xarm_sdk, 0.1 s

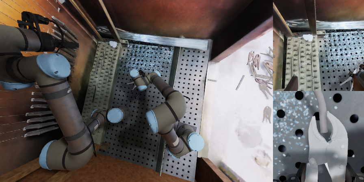R 370 262 53, -2 -1 -100, -58 -81 2, 63. L 370 546 718, 48 0 -88, 2 -100 1, 87. Camera 186 61 1165, 7 17 -98, 27 -95 -14
right.set_servo_cartesian([370.3, 262.4, 52.6, 178.7, 0.7, -35.6])
right.set_gripper_position(610)
left.set_servo_cartesian([369.5, 545.5, 717.5, 179.6, -28.6, 1.3])
left.set_gripper_position(848)

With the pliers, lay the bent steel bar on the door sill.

right.set_servo_cartesian([371.1, 262.8, 70.6, 178.9, 0.7, -35.6])
right.set_gripper_position(226)
